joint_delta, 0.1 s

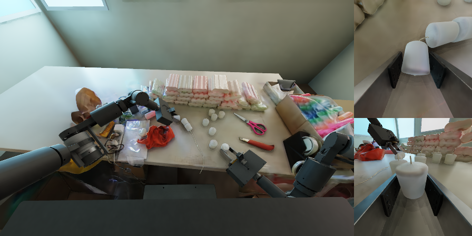R joints -45 54 107 95 -76 -102 -36, 386 -243 28, 82 55 -17, 55 -83 0, 36. L joints -137 -98 145 -52 -57 56 38, 605 15 21, 14 -63 -77, -97 -23 1, 38. Torso joints 496. Base. Head 0 52. Camera 150 1 613, 61 1 -79, -1 -100 -2

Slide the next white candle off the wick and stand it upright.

R496502502493502500503496 L499502500500500501498497 B500500500
